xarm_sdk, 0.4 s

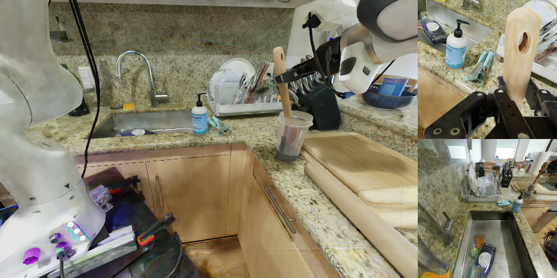R 573 -222 273, 25 88 -41, 96 -17 23, 27. Camera 50 -450 345, 62 64 -46, 72 -70 -1
arm.set_servo_cartesian([572.6, -222.1, 273.2, 150.5, -61.8, 106.6])
arm.set_gripper_position(260)

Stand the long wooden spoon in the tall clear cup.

arm.set_servo_cartesian([575.5, -224.4, 262.1, 150.9, -60.4, 107.4])
arm.set_gripper_position(0)
